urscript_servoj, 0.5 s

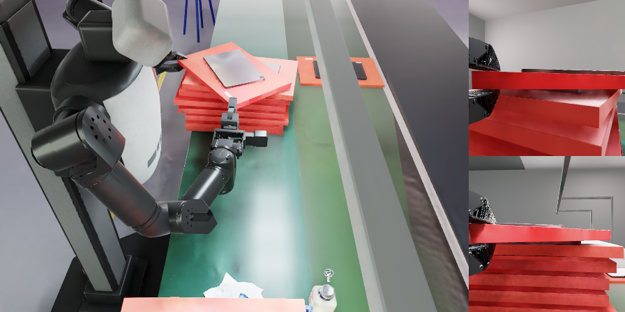R joints -33 -1 73 -78 -116 18 4, 275 374 228, 4 100 0, 0 0 -100, 21. L joints 88 37 33 -82 -32 -27 69, 54 657 229, 96 27 -1, -1 0 -100, 21. Camera 341 -747 1013, -4 73 -68, 100 6 0
servoj([-0.5785, -0.0092, 1.2673, -1.3653, -2.0219, 0.3127, 0.0749]) # right
rq_move(196) # right
servoj([1.5399, 0.6458, 0.5769, -1.4232, -0.5630, -0.4763, 1.2071]) # left
rq_move(196) # left

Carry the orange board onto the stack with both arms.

servoj([-0.6277, -0.0162, 1.3384, -1.3518, -2.0712, 0.2653, 0.1176]) # right
rq_move(255) # right
servoj([1.5026, 0.6386, 0.5710, -1.3972, -0.5812, -0.4868, 1.2089]) # left
rq_move(255) # left
